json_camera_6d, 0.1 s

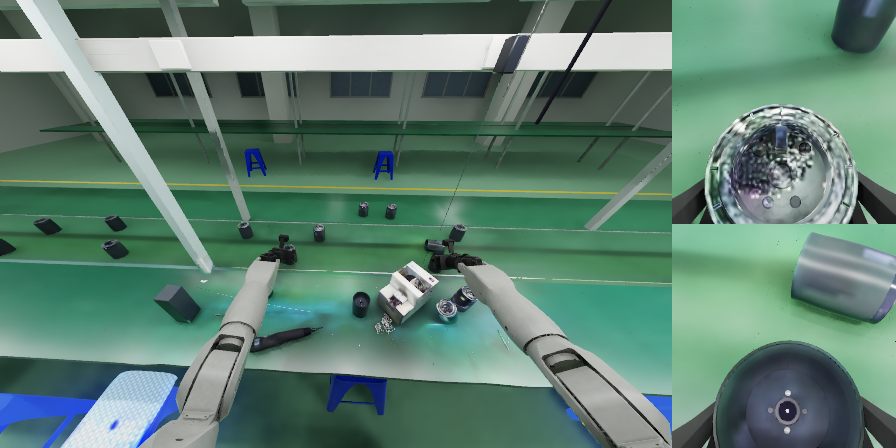R 519 181 948, -8 7 99, 99 -8 9, 69. L -248 155 999, 18 -2 98, 98 13 -18, 69. Base. Camera 789, 0 -79 -62
{"right": {"position": [0.519, 0.181, 0.948], "rotation": [-0.090, -0.994, 0.064, 0.992, -0.084, 0.091], "gripper": 0.069}, "left": {"position": [-0.248, 0.155, 0.999], "rotation": [0.126, -0.991, -0.048, 0.975, 0.133, -0.177], "gripper": 0.069}, "base": [0.000, 0.000, 0.000]}

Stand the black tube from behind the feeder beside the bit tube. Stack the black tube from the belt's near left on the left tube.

{"right": {"position": [0.514, 0.179, 0.945], "rotation": [-0.090, -0.992, 0.083, 0.992, -0.083, 0.090], "gripper": 0.052}, "left": {"position": [-0.245, 0.150, 0.993], "rotation": [0.130, -0.991, -0.040, 0.974, 0.135, -0.181], "gripper": 0.053}, "base": [0.000, 0.000, -0.001]}
